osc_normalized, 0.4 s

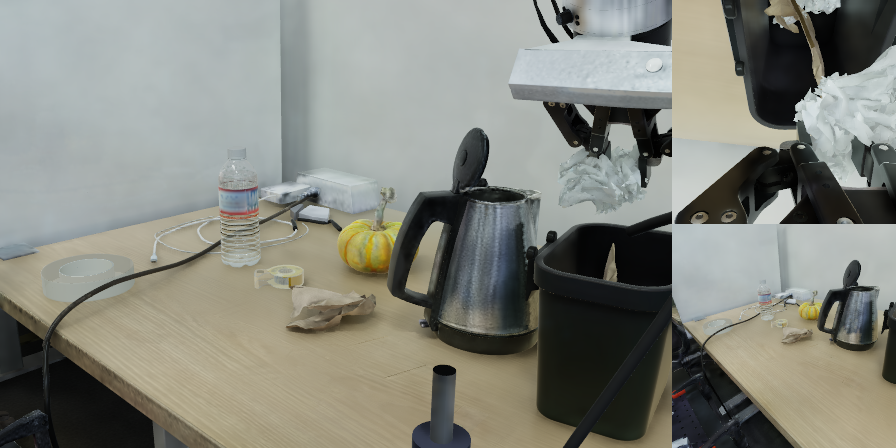R 578 -368 243, 49 7 -87, -15 99 0, 32. Camera -87 -608 384, 70 65 -29, 68 -73 0

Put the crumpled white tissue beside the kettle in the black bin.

[0.002, 0.006, -0.030, -0.017, 0.011, 0.103, 1.00]
